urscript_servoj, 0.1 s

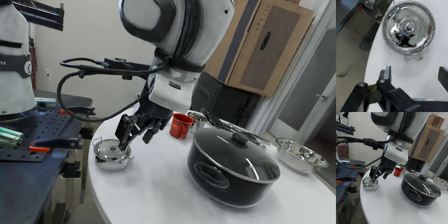R joints -19 10 -8 -149 13 145 15, 340 -161 99, -16 21 -96, 80 61 0, 66. Camera 274 -510 335, 31 88 -35, 94 -22 27
servoj([-0.3310, 0.1809, -0.1481, -2.5921, 0.2240, 2.5306, 0.2532])
rq_move(50)

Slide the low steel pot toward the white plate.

servoj([-0.3472, 0.3256, -0.1151, -2.5722, 0.2943, 2.6530, 0.1940])
rq_move(49)
